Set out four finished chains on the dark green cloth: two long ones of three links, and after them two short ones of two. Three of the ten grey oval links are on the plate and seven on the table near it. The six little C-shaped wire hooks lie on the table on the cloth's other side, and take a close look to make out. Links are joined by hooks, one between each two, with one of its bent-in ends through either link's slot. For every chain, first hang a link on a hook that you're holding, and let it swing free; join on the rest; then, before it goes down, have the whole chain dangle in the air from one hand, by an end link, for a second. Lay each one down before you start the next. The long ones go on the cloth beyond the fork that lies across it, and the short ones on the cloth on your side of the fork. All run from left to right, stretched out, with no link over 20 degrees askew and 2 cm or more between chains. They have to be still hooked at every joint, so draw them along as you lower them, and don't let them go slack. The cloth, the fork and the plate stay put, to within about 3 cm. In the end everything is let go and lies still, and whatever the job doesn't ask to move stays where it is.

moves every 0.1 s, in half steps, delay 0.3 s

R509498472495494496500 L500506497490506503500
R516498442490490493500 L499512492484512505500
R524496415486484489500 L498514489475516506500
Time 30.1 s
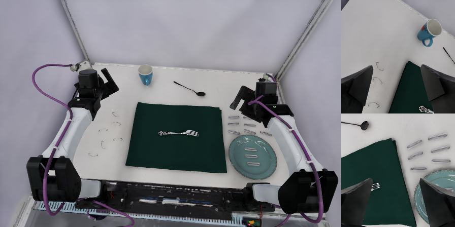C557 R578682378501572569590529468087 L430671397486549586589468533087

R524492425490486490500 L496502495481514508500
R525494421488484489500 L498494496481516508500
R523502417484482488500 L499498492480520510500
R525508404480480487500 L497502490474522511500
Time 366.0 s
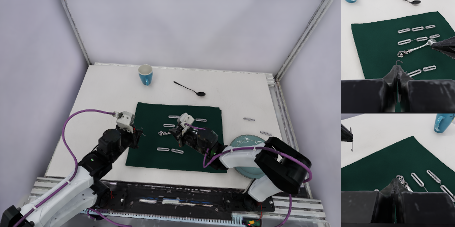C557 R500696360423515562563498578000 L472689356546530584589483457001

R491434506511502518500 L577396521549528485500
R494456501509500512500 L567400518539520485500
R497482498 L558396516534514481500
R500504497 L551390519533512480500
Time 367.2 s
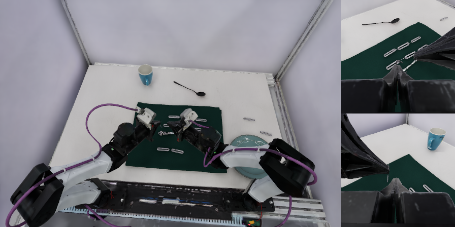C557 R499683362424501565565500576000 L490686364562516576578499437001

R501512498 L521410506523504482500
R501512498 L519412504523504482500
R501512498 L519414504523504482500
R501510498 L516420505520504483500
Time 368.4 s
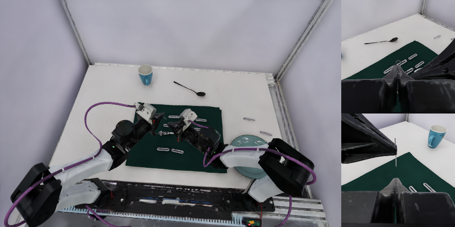C557 R499685362424503565565500576000 L493673366564501577577500436001

L500510500
L500510500
L500510500
L500508500
L500510500
L500508500
L500508500
L498508499
L498506499
L498506499
R516502492492496487506 L498506499
R531504486488492473506 L498506499
R552506484482488461507 L498506499
R568500493481488458506 L498506499
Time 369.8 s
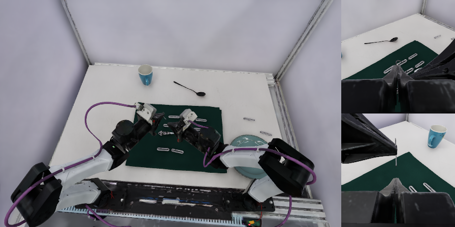C557 R499685361424503565565499576000 L494674366564501577577500436001

R578510504478486453506 L498506499
R583526503475484451505 L498506499
R561530496477484460500 L500504500
R563530493478482463500 L498504499
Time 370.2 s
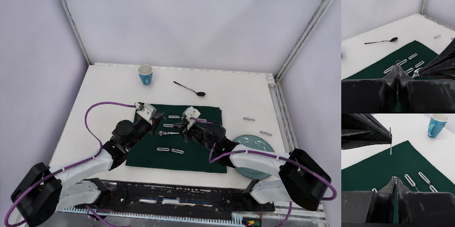C557 R508685361424521562562494578005 L494674366564502577577500436001

R566524495479482464500 L500504500
R565510504485484471500
R573504513486486472505
R572510507485482471505
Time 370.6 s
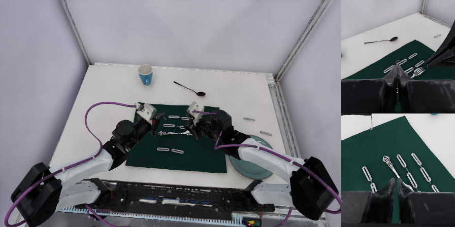C557 R518690362427541555557492582007 L494674366564502577577500436001

R573514510485482471500
R578520514483482470500
R578524509481482468500
R582522512481480468500
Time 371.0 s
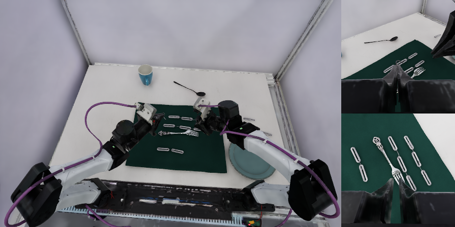C557 R530692366432554549553489584011 L494674366564502577577500436001

R582520514483482470505
R582520514482480471505
R583522513482482471500
R558512503486484479500
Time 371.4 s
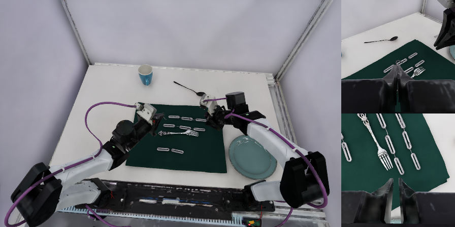C557 R544697371441570541546488588013 L494674366564502577577500436001

R558512503486484479500
R562512507486486479500
R582516522485488474500
R566514515487492478500
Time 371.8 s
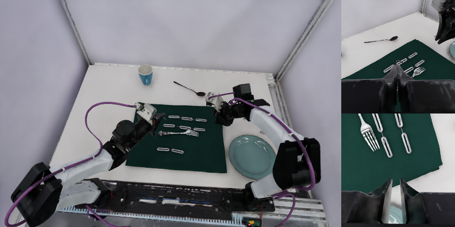C557 R554700374448579533541489591016 L494675366564503577577500436001

R567516511485490476505
R567514511485488474505
R583516520485488471500
R595524524481490468500
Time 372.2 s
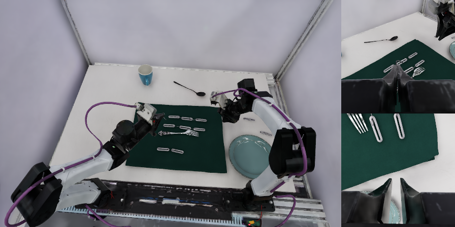C557 R563704379455585526535490593016 L494675366564503577577500436001

R597528518478490466500
R588524516480488467500
R588524514479488464505
R588524514478488463505
